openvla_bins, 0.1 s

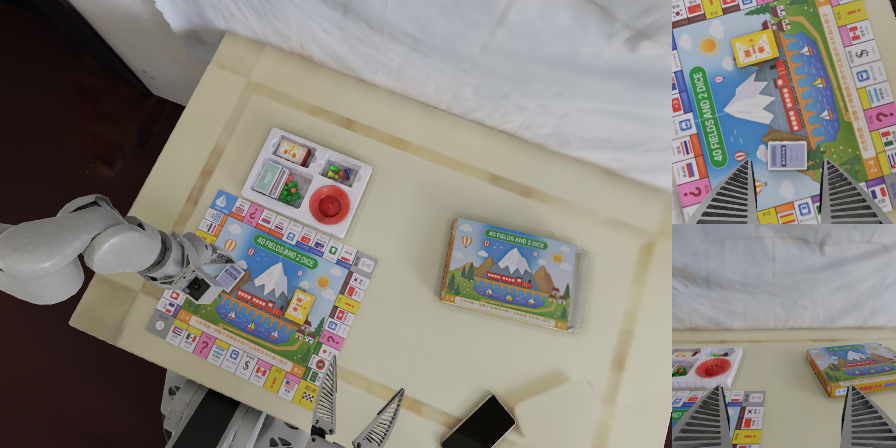R 53 269 629, 40 -77 50, 91 41 -9, 119. L -252 108 762, 10 28 95, -64 76 -15, 70. Camera 878, 0 -19 -98

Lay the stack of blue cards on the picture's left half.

done
